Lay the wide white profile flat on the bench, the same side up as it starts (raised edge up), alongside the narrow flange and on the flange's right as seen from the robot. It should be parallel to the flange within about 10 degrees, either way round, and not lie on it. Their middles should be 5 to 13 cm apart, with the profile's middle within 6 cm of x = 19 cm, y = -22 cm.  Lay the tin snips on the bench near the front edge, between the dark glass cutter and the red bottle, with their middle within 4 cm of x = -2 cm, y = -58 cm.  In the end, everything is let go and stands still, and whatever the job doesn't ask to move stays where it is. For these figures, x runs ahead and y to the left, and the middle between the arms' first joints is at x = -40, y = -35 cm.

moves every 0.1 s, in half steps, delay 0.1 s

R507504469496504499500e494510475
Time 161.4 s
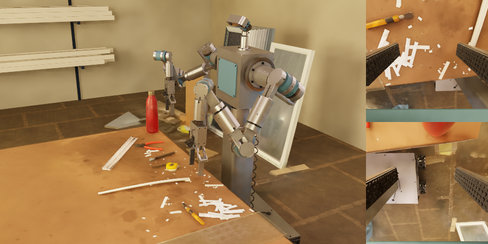C520 R477688794501600498466502594092e488654844 L511686595496600502467497594092e561656591

R522510393490512498500e483528413
R541512340485516499500e480536367
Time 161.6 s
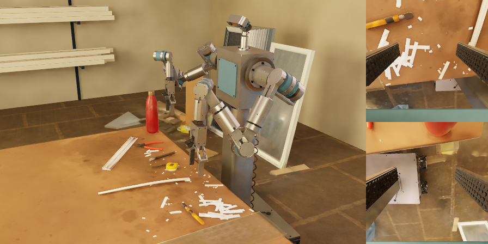C520 R480690785502600496472505596092e487657837 L511686595496600502467497594092e561656591

R539504363487510500500e488526385
R519500435494502500500e494510445
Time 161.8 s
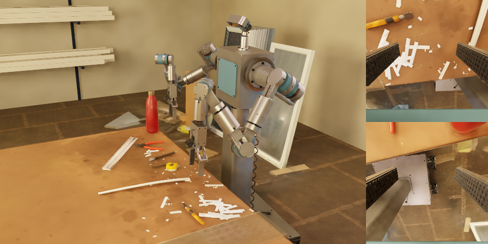C520 R484691770502600491477509597092e486660827 L511686595496600502467497594092e561656591

R502498482
R498498495
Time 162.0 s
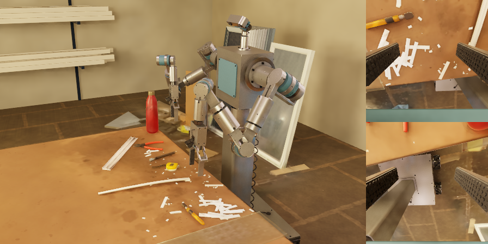C520 R485690768502600490477510597092e486660824 L511686595496600502467497594092e561656591

R498500495
R498500495
R498500495
R499500497
hold
R493500489e498500493
R476500468496504499500e496500482
